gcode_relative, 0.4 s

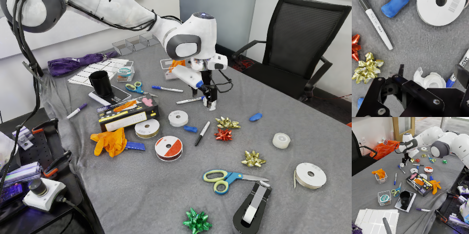R 737 -203 58, 1 0 -100, 2 100 0, 88. Camera 269 -722 611, 40 62 -67, 81 -58 -6

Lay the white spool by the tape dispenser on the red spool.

G91 G1 X-13.5 Y-3.3 Z3.8 A-0.1 B0.4 C-10.9 S88.2
